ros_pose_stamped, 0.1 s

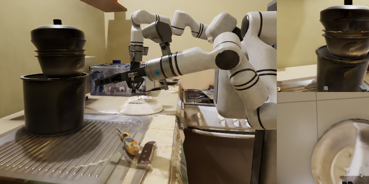R 430 -28 87, 8 3 -100, -100 1 -8, 5. L 430 327 182, 94 -25 -25, -25 -97 1, 62. Camera 213 907 262, 20 -96 -18, -98 -20 -1
right_pose: {position: {x: 0.4304, y: -0.0277, z: 0.0869}, orientation: {x: -0.704, y: 0.709, z: -0.017, w: 0.039}}
right_gripper: {position: 0.0048}
left_pose: {position: {x: 0.4296, y: 0.3270, z: 0.1820}, orientation: {x: 0.783, y: -0.098, z: 0.609, w: 0.083}}
left_gripper: {position: 0.0620}

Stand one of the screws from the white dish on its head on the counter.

right_pose: {position: {x: 0.4313, y: -0.0281, z: 0.0870}, orientation: {x: -0.846, y: 0.532, z: -0.025, w: 0.036}}
right_gripper: {position: 0.0011}
